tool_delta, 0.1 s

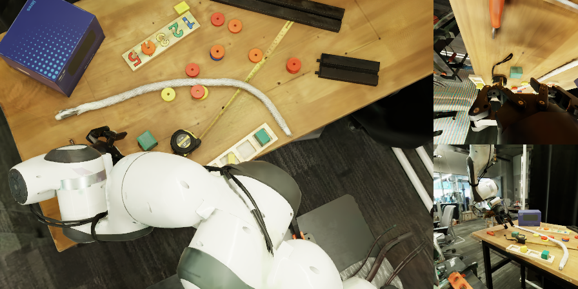R -204 1214 275, 48 79 38, -64 2 77, 71. Camera 1277, 0 97 23, 100 0 0

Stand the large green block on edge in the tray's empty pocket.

R497503502500496504501
